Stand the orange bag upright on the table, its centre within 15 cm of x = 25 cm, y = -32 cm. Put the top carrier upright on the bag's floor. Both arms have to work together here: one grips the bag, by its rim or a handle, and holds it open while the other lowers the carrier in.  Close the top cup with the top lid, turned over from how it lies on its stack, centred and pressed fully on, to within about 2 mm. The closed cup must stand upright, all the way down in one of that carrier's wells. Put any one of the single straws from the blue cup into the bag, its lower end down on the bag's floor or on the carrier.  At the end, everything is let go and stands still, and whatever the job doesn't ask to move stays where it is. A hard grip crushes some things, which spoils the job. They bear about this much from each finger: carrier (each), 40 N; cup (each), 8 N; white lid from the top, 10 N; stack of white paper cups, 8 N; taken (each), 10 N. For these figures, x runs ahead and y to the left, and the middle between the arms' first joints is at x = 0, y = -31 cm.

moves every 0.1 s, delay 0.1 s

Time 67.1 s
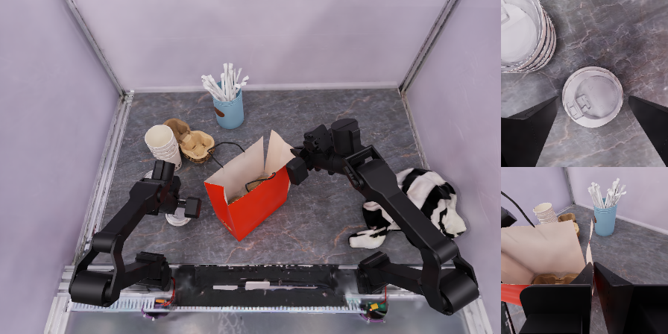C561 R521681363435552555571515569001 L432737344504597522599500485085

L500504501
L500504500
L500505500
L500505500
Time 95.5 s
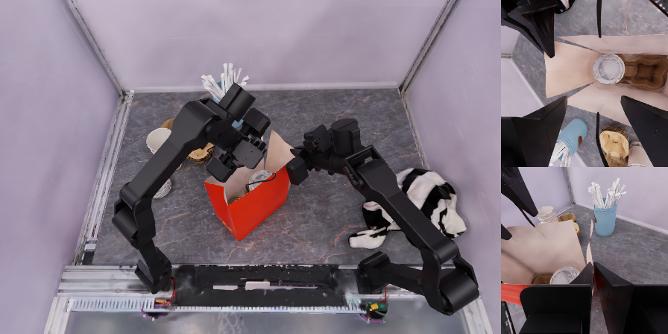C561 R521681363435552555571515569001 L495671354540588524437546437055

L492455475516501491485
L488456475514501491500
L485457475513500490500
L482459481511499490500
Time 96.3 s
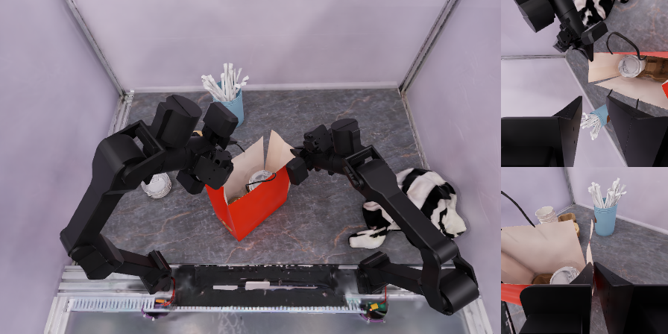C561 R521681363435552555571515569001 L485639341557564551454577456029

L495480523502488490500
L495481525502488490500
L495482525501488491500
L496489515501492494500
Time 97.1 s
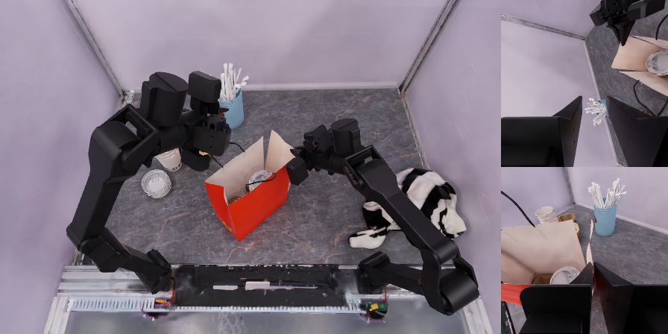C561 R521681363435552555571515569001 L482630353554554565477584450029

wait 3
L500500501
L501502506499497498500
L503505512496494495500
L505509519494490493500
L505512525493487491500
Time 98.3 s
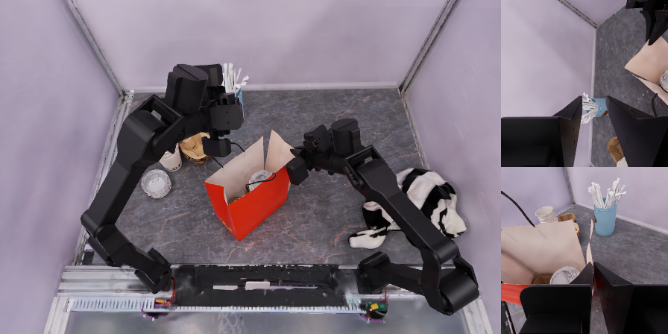C561 R521681363435552555571515569001 L485638369546553571509577436029

L499527541490478482500
L497530542490477481500
L495532541491477480500
L493533540492476480500
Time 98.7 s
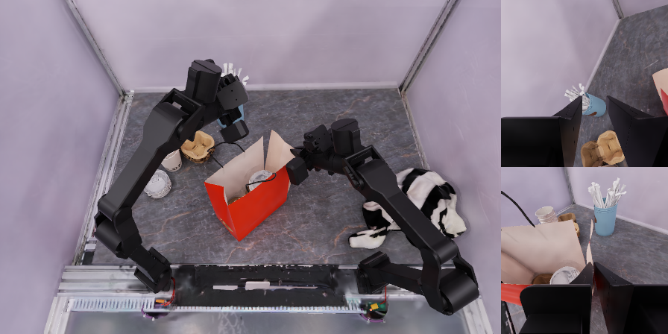C561 R521681363435552555571515569001 L484649386535554577547561436029

L490535539493476480500
L488535537493477480500
L486535533494478480500
L485534529495479481500
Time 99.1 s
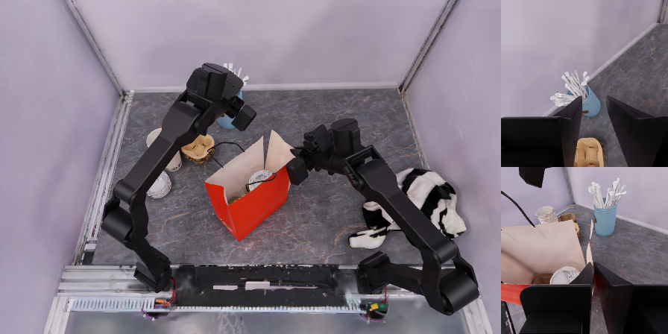C561 R521681363435552555571515569001 L480663401523554581580538453029

L484532526497480482500
L484531523497481483500
L485527519498484485500
L487523515499486487500
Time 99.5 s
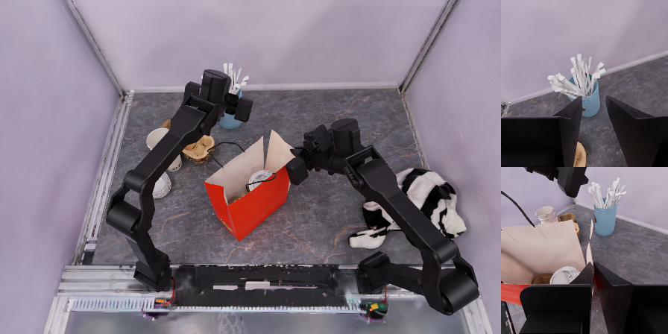C561 R521681363435552555571515569001 L474676411512553584596514477029

L488518511499489490500
L491514508499492492500
L495508505500495495500
L498503502
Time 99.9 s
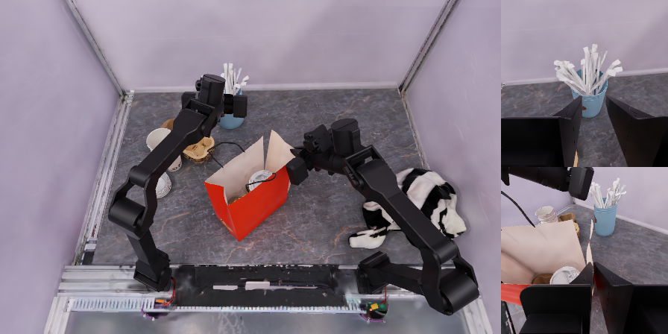C561 R521681363435552555571515569001 L470683414507553584600502490029

hold
hold
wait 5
R500501500500500499516 L500503505
R500500500500500500516 L501506508
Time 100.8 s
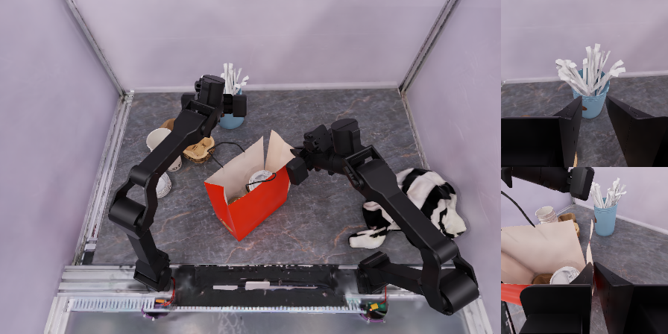C561 R521681363435553555571515569002 L469684415506553585600501493029

R500501500500500500512 L501506511
R500496501 L501506511
R500497500 L501505511
R500498500 L501506510
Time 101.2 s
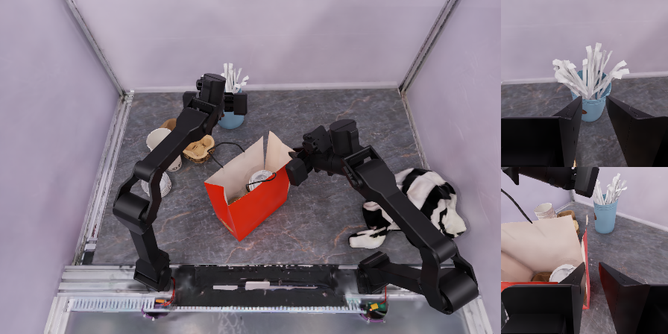C561 R521683363436554554571515569016 L469686419506553585600501493029

R502493499 L500507510
R504489496 L500506510
R504490497 L500504507
R504491497 L501503506
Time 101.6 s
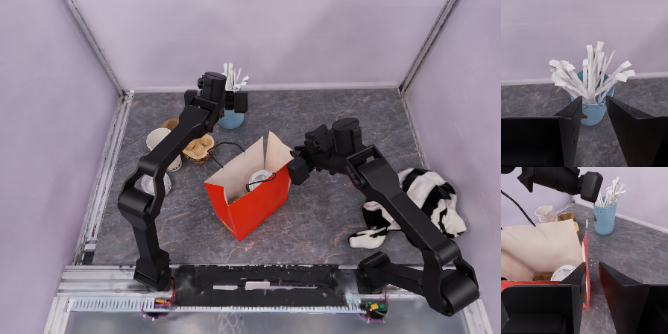C561 R522680362436554555571515569016 L469689423506553585600501493029

R504490497 L501503507
R503490497 L501505507
R503491497500499500506 L500502504
R503492497500499500506
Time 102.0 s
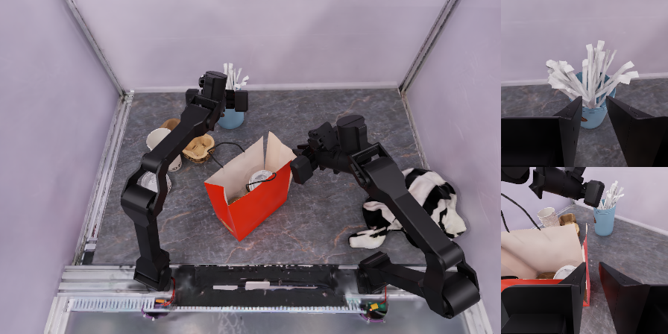C561 R523677361436554555571515569017 L470690425506553585600501493029

R503491497
R502493497
R502493497500500500510 L500499500500500501476
R503494498500500500510 L500500500500500501476
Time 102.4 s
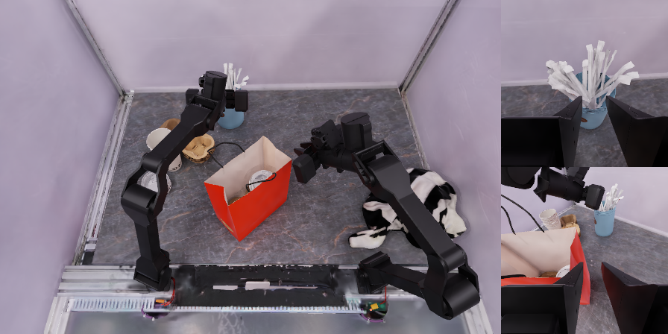C561 R524674360435554554571515569024 L470690426506553585600501493022

R502494498500500500506 L500499500500500500490
R501496499
R501496499
R502495499
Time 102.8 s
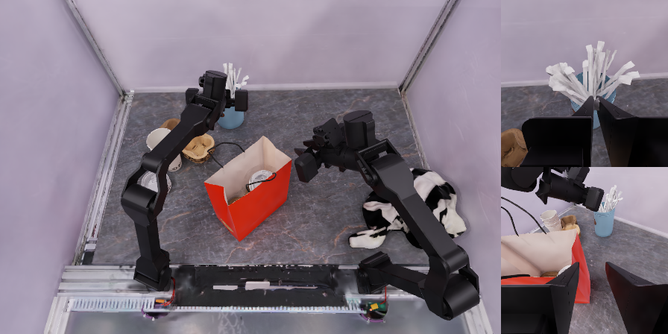C561 R525672360435554554571515569032 L470690426506553585600501493003

R502496499
R501496498501500500513
R501497498500500500513
R501495498500500500506
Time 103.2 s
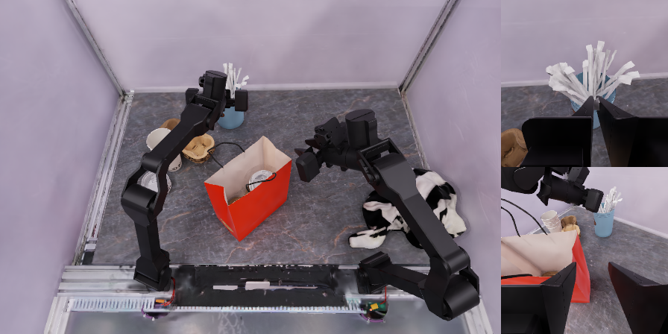C561 R526670359436554554571515569043 L470690426505553585600501493003

R502495499
R502496499
R502496499
R501496498
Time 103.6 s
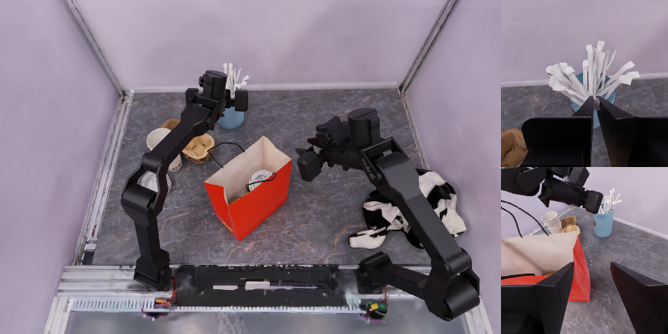C561 R526669359436554554571515569045 L470690426505553585600501493003

R501497499
R500498499
hold
hold
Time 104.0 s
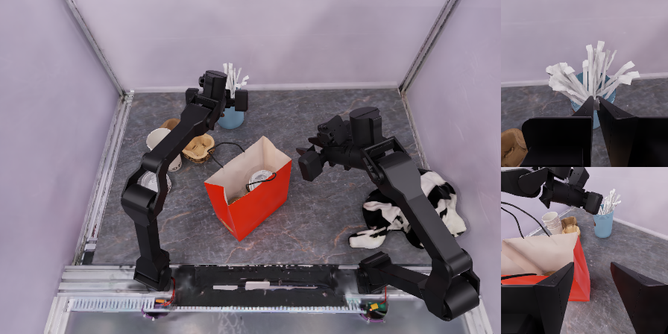C561 R527668359436554554571515569045 L470690426505553585600501493003

hold
hold
L500491496
L499481492
L499470488
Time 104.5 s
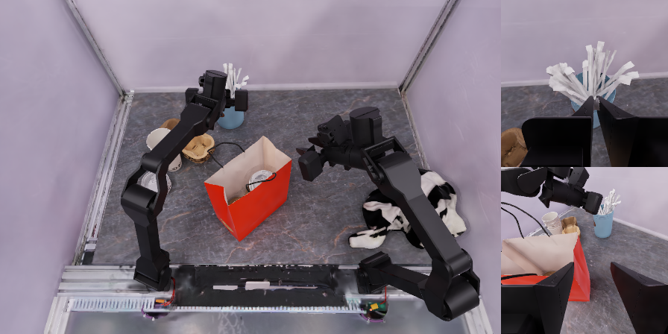C561 R527668359436554554571515569045 L470688425505554584600501493003

L499466486
L499462484
L498460483
L498456481
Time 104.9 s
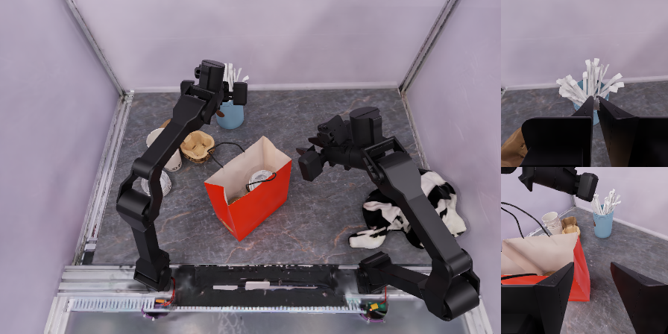C561 R527668359436554554571515569045 L470674419506553584600502492003

L498455481
L497454479501501500500
L497453476
L496456471503504501500
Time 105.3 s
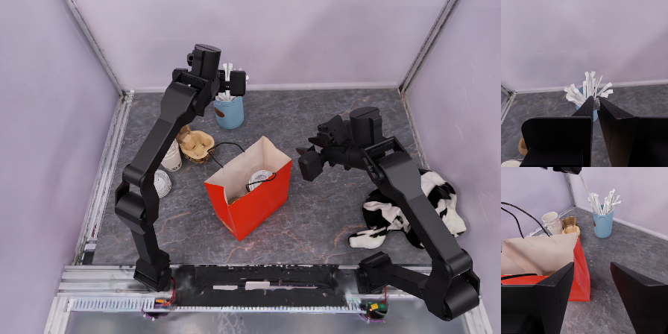C561 R527668359436554554571515569045 L469656412506553585600501492003

L495458467505506501500
L494462466507508502500
L493462464507508502500
L495477478505505501500
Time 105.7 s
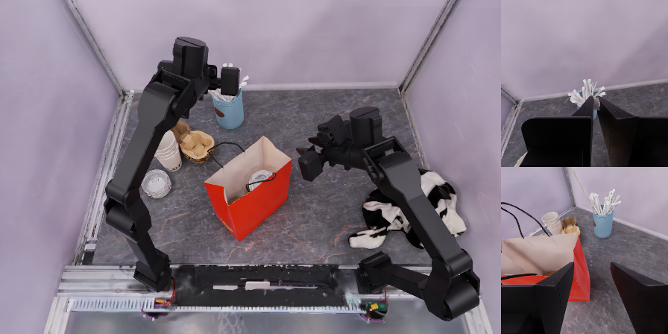C561 R527668359436554554571515569045 L467639399513547588599504484003

L499492493
hold
hold
hold
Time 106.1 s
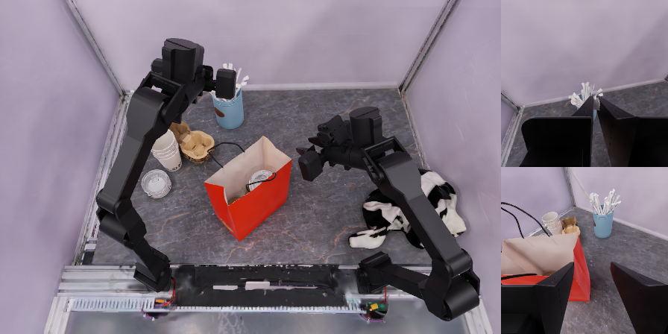C561 R527668359436554554571515569045 L467635395516544588598505480003

hold
L506494485499505500500
L521480448499516499500
L531468402499530498500
L524464368500540498500
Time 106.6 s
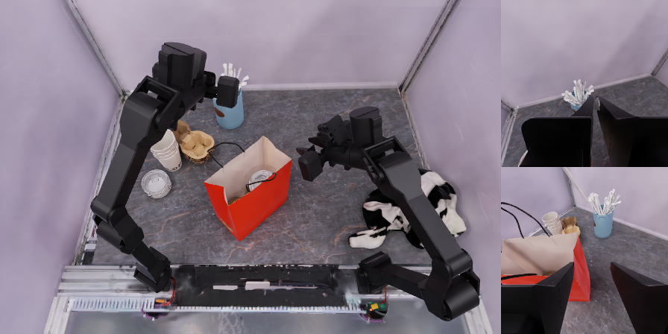C561 R527668359436554554571515569045 L472631382528545585594504467003

L504472361500542498500
L488484380499536498500
L484493422499524499500
L491498467500510500500
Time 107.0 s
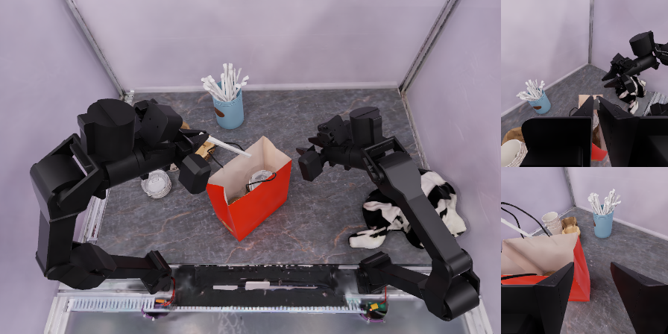C561 R527668359436554554571515569045 L474619331569543559565500424003

L498500494
hold
hold
hold
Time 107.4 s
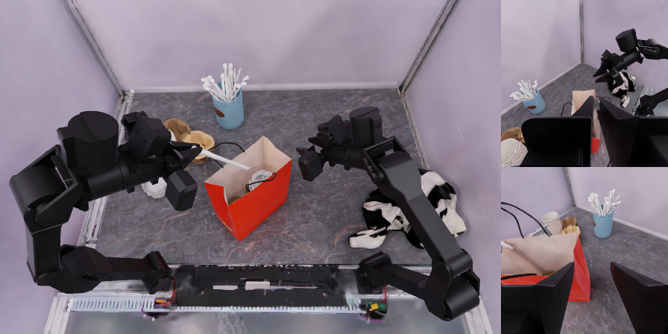C561 R527668359436554554571515569045 L472619327571544555562500421003

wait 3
L501502501
L505509504499500502500
L511519508497500505500
L514529512495499507500
